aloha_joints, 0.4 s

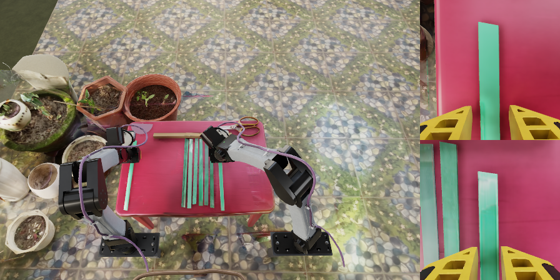R joints 44 120 81 -34 12 41, 347 -26 27, 35 5 -94, 2 -100 -4, 14. L joints 8 100 47 -11 4 7, 360 351 13, 43 0 -90, 1 -100 1, 26. Camera -92 9 995, 47 1 -88, -1 -100 -1
[0.143, 1.751, 0.812, -0.187, 0.066, 0.115, 0.28, 0.765, 2.093, 1.406, -0.592, 0.213, 0.721, 0.15]

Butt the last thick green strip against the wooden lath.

[0.138, 1.768, 0.829, -0.195, 0.056, 0.114, 0.27, 0.766, 2.127, 1.445, -0.538, 0.256, 0.741, 0.00]
